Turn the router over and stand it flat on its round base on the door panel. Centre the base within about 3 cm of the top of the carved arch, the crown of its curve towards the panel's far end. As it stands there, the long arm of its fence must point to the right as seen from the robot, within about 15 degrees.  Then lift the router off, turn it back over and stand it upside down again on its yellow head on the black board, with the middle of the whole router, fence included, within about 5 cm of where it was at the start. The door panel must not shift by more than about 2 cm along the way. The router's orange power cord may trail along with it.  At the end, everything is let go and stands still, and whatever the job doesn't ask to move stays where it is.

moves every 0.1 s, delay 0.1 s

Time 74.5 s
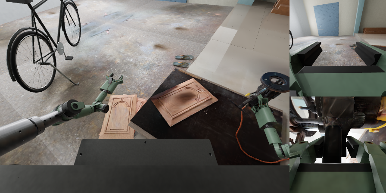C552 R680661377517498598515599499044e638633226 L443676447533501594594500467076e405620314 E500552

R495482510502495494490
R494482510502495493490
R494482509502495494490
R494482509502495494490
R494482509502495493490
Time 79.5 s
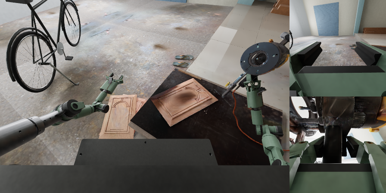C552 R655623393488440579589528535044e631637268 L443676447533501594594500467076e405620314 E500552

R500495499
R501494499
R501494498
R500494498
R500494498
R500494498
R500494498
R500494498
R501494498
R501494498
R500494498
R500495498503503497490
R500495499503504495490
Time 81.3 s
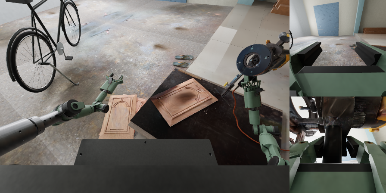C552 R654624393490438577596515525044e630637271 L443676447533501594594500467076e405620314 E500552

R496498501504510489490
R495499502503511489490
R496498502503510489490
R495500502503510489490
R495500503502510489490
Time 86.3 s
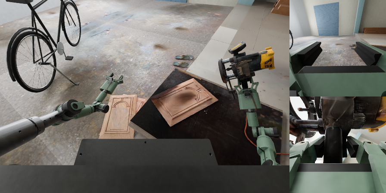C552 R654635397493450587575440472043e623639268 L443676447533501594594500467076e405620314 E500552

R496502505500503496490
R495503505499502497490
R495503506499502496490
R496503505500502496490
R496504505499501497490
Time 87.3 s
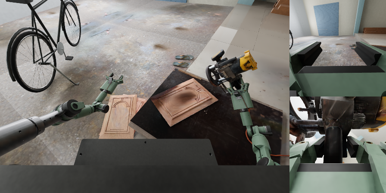C552 R649646403492461592554421471043e620639270 L443676447533501594594500467076e405620314 E500552

R497499503
R497499503500500501490
R496502505499500500490
R495504506499500498490
R497500504
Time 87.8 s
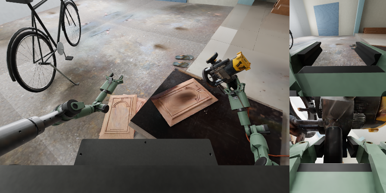C552 R646651406492466594546416473043e619639270 L443676447533501594594500467076e405620314 E500552

R497500504500500501490
R496502505499500500490
R495504506498500499490
R496500504
R497500504500500502490
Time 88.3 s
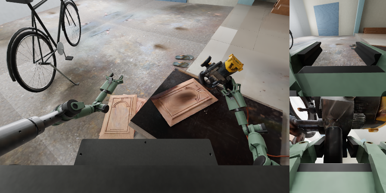C552 R644657408491471595539411477043e618639272 L443676447533501594594500467076e405620314 E500552

R496502505499500501490
R495504506499500499490
R496500504
R496499505499499502490
R496502506498499501490
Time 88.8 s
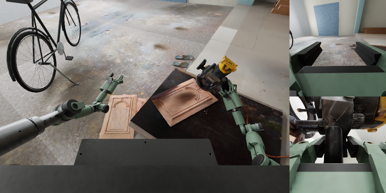C552 R642661411491475596533408479043e617639273 L443676447533501594594500467076e405620314 E500552

R495504506499500500490
R496500504
R496500504499499502490
R495502505498499501490
R494503506498500500490
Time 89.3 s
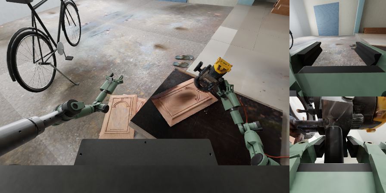C552 R639666413491481598527405484044e616639274 L443676447533501594594500467076e405620314 E500552

R494504506499500499490
R494504506499499500490
R495502506499499501490
R497498504
R497498504500499503490
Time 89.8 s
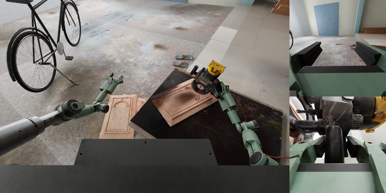C552 R636672415490487599518402489044e616638275 L443676447533501594594500467076e405620314 E500552

R496499504499500502490
R497499504499500501490
R496499504499499502490
R497498504500499503490
R498498504500499503490
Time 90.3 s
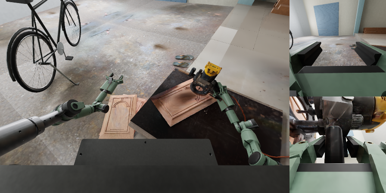C552 R634676416490491599513401493044e615639275 L443676447533501594594500467076e405620314 E500552

R497496503500499502490
R497496503
R498497503500500503490
R499495503500500504490
R499494503501499504490
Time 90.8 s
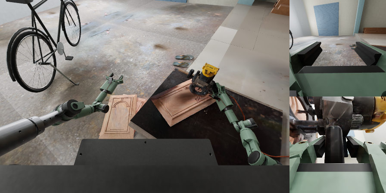C552 R633678417489494599509401495044e615638276 L443676447533501594594500467076e405620314 E500552

R498496502501499504490
R498496503501499503490
R498495503500499503490
R498495503
R498495503501500504490
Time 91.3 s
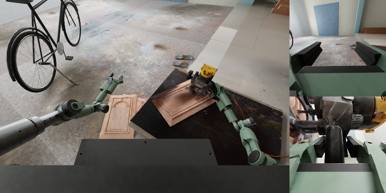C552 R633680418489496599506400497044e615638276 L443676447533501594594500467076e405620314 E500552

R498495503500500503490
R498495503500499503490
R498496503500499504490
R498496503500500504490
R499494502501500504490
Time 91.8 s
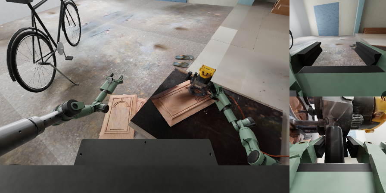C552 R632682418489499599503400499044e614638276 L443676447533501594594500467076e405620314 E500552

R500493502502499505490
R500492502502499505490
R500491502501500505490
R500491502501500505490
R499492501502499505490
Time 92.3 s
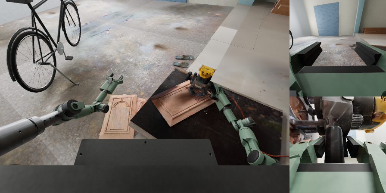C552 R632682419489499599502400499044e614638277 L443676447533501594594500467076e405620314 E500552

R499493501502499505490
R500492502501500505490
R500491502501500506490
R500492502502499506490
R500493501502499505490
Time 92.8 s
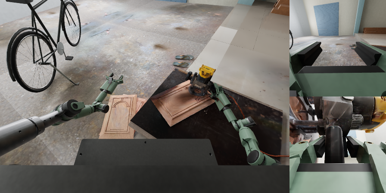C552 R632682419489499599503400499044e614638276 L443676447533501594594500467076e405620314 E500552

R500492501501500505490
R500491502501500506490
R499492502502499505490
R499493502502499505490
R500492502501500505490
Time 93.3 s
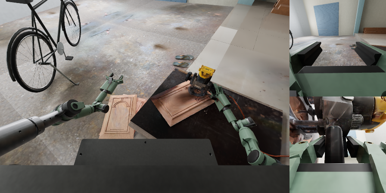C552 R631682418488499599502400499044e614638277 L443676447533501594594500467076e405620314 E500552

R500491502501500505490
R500492501502499506490
R500493501502499505490
R500492502501500505490
R500491502501500505490
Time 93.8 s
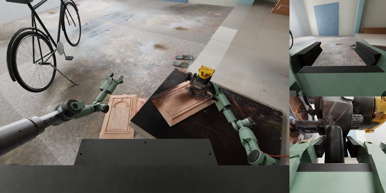C552 R632682418489499599502400499044e615638277 L443676447533501594594500467076e405620314 E500552

R500491502502499506490
R500493501502499505490
R500492501501500505490
R500491502501500505490
R500492502501499506490
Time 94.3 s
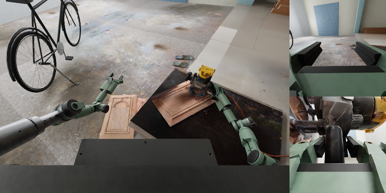C552 R632682418489499599502400499044e614638277 L443676447533501594594500467076e405620314 E500552

R499493501502499505490
R499492501502500505490
R500491502501500505490
R500491502501499505490
R500492502502499505490
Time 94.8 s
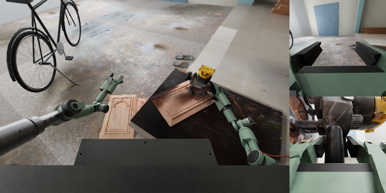C552 R632682419489499599502400499044e614638276 L443676447533501594594500467076e405620314 E500552

R500493502502500505490
R500492502501500505490
R500491501501499506490
R500492501502499506490
R499493501502500505490
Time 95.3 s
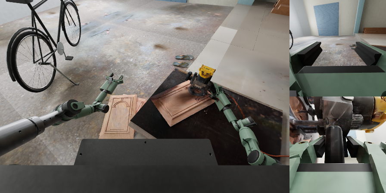C552 R632682418489499599503400499044e614638276 L443676447533501594594500467076e405620314 E500552

R500492502501500505490
R500491502501499506490
R500492502501499506490
R500492502502500505490
R499493501502500505490
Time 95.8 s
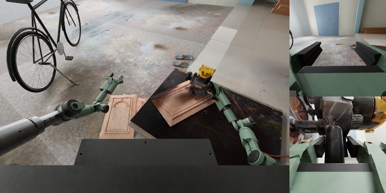C552 R632682418489499599503400499044e615638277 L443676447533501594594500467076e405620314 E500552

R500492501501500505490
R499491502501499505490
R499492502502499505490
R500493502502500505490
R500492502501500505490
